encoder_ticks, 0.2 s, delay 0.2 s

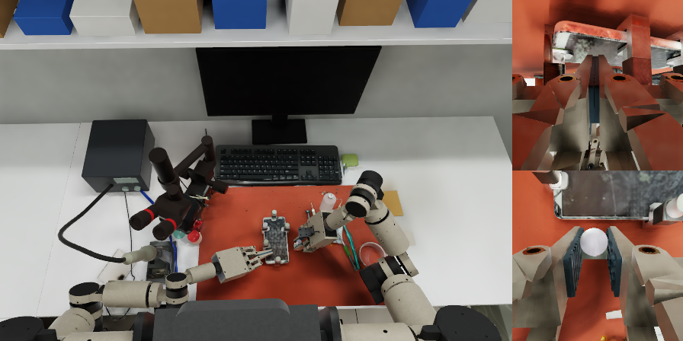R joints 145 -93 56 84 -130 114 -37, 318 -179 74, -2 35 -94, 100 3 0, 16. L joints 52 89 2 -94 -1 39 137, 297 -80 43, 33 -81 -49, 93 38 1, 0. Camera 7 -23 1190, 45 -2 -89, -3 -100 1
3697,992,2682,3002,568,3340,1622,16,2635,3066,2069,979,2033,2497,3603,0

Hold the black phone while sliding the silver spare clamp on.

3683,996,2676,3001,560,3327,1612,0,2637,3071,2069,993,2035,2489,3601,0
